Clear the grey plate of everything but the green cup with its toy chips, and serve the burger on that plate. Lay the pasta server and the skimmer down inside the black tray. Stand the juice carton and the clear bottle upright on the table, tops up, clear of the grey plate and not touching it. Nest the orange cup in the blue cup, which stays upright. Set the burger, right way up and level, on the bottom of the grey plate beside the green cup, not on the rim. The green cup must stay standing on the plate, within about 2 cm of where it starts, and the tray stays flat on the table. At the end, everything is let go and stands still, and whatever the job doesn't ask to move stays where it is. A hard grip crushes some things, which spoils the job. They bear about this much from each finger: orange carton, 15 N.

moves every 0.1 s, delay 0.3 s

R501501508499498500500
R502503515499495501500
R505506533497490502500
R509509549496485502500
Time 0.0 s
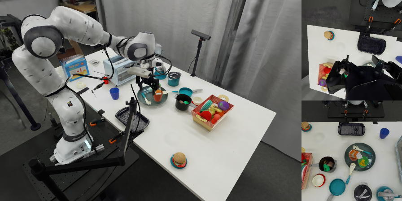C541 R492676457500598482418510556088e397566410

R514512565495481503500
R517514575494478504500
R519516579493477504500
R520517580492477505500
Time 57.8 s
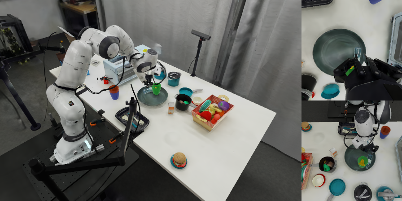C541 R488725544486596522451474583029e436593455

R498498498
R498498497
R499498497
R499498497
R500507500500502500520
R501516503500503500520
R500531507500503500517
R500543511500504499508
R501546514500504499500
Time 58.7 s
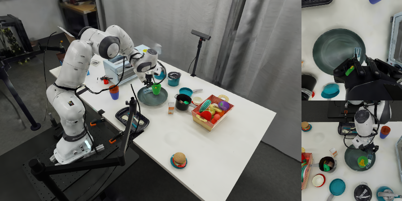C541 R488726544486596522452473583041e436594455

R503543516500503498500
R505533517501503498500
R506525517501503498500
R507517515501503498500
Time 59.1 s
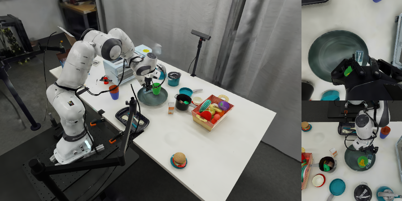C541 R486734544484596521453474584049e438597457

R508511513501503497500
R508509512501503497500
R507508511501503497500
R506508510501503497500
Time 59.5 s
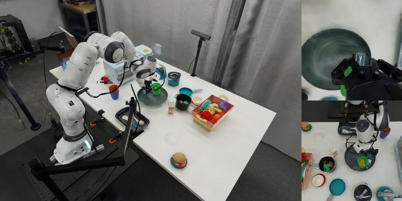C541 R485740545484596521453474584049e439601460

R506508510501502497500
R505508508
R504507505
R504504502
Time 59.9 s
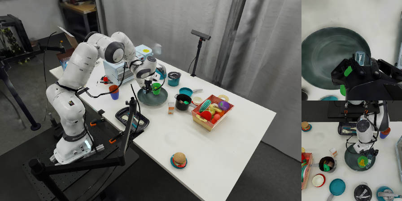C541 R486740546485596522454474585049e440602460

R504501499
R503499498
R501498498
R500499498
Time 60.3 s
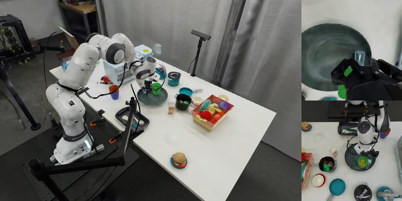C541 R486742548487596523454473585049e440604462

R499499498
R499499498
R499499498
R499499498
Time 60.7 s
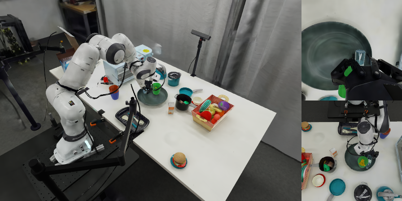C541 R487742549487597523454474585049e440604462

R499499498
R499499498
R499499498
R499498498500500501460
R499498498500500501460
R499498498500500501460
R499498498500500501465
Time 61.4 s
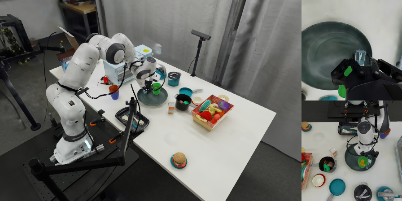C541 R487742548487597523454474585047e440604462

R498499498500500501467
R498499498500500501467
R498499498500500501467
R498499498
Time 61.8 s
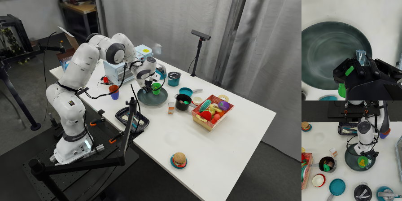C541 R487742548487597523454474585034e440604462

R498499499
R498499499
R498499500
R498499500
R498499501
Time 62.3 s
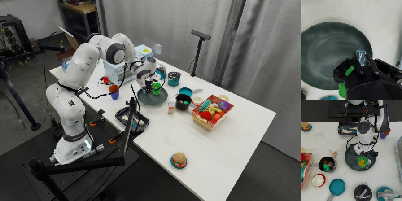C541 R487742548487597522454474585034e440604462

hold
hold
hold
hold
hold
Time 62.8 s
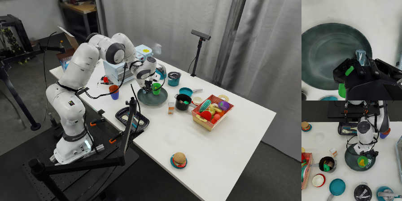C541 R487742548487597522454474585034e440604461

R499492500500495500490
R497484500500490500490
R495472500500484500490
R494463499500480499490
R493454498500484499490
R492448497500490499490
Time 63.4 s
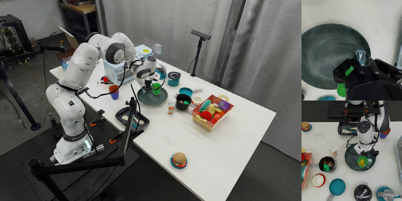C541 R486740548485596522450473583034e440602460

R492447493499494498490
R491447490499496498490
R497450473499497498490
R503453457
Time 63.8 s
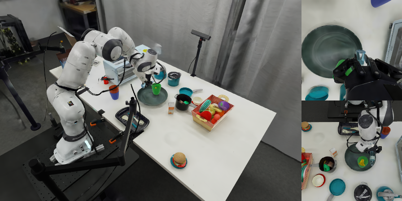C541 R483726549481596521440472575034e437596456

R512461435498500499490
R517467420
R518477412498503498490
R517484410497505497490
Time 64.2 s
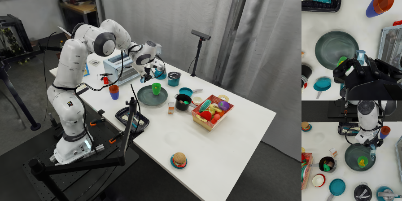C541 R483711542482596520438473574034e431586449

R514493411496508497490
R512498414495510496490
R512504416495511495490
R515509418494512494490
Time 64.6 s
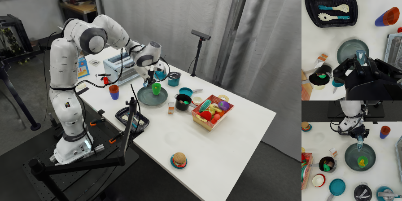C541 R490704516484597517441477577034e425577437

R517515419493512492490
R518519420492513492490
R518525422492514492490
R518529424492514492490
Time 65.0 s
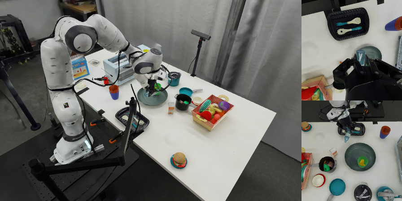C541 R493706490486598512451483585034e420573428

R517535426493513492490
R517540428493512492490
R516547435495509493490
R516553442496506494490
